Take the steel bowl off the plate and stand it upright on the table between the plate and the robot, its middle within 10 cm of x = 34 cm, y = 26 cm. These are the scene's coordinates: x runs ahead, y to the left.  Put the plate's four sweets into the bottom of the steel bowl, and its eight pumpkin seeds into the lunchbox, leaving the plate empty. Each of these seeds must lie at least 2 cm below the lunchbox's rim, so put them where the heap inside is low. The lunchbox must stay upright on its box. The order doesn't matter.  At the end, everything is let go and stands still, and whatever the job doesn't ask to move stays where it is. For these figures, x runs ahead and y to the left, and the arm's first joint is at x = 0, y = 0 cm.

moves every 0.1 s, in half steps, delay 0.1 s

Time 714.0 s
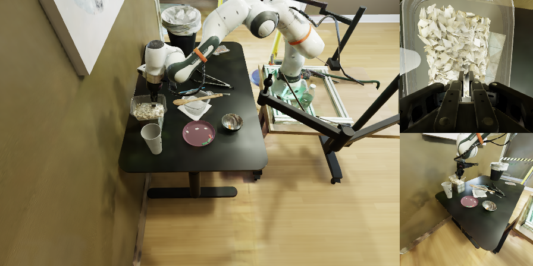C554 R440716457483598496485502599010e562615491

R489500497496508501490
R489502497496508501490
R489496497496508501490
R489490497496506501490
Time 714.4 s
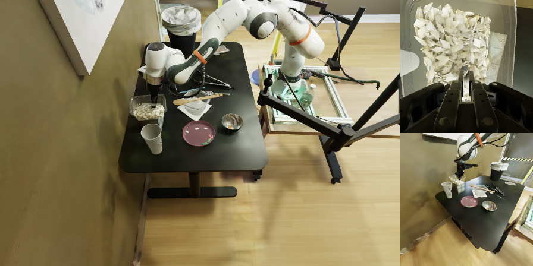C554 R440719457482598495486502599010e561616491

R490484498496506501490
R492482497496506501490
R492482497496506501490
R493482498497506500490
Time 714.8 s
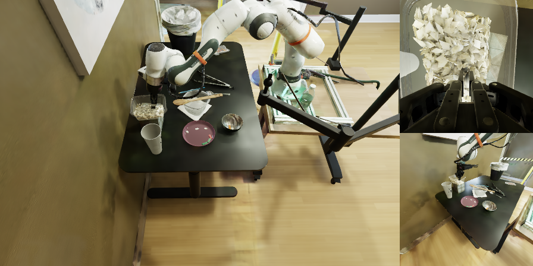C554 R439719457481598495486502599010e561617491

R496484498
R497490500
R503496500
R506498503
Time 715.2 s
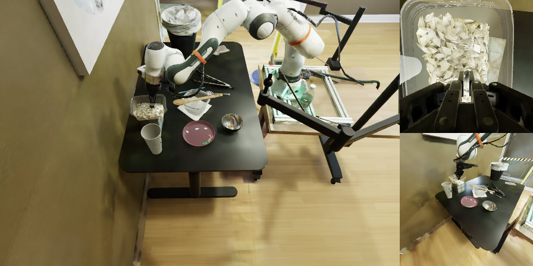C554 R438717456480598494488503599010e561617491

R506500503
R504500502
hold
hold
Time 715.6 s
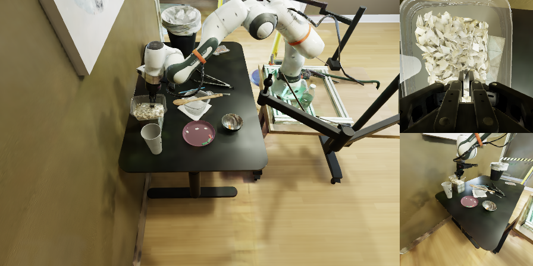C554 R438717457481598495489503599010e561617491

hold
hold
R501500499500500500514
R501498499500500500510
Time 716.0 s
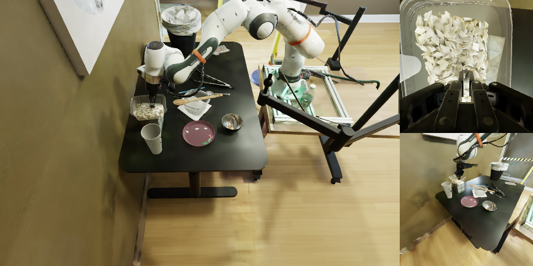C554 R439717457481598495489503599010e561616491

R506476500499502499510
R511452500497504497500
R534422501499508496500
R558400503497510494500
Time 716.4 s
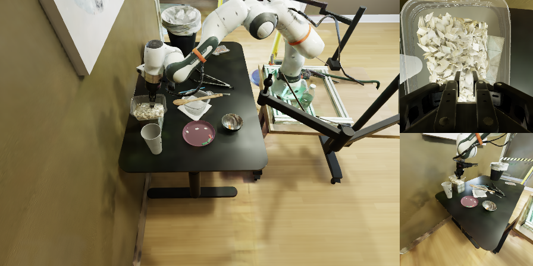C554 R439714457482598495490504599020e562615491

R585414500499510493500
R610438498499510493500
R625464496500510492500
R606484499500508494500
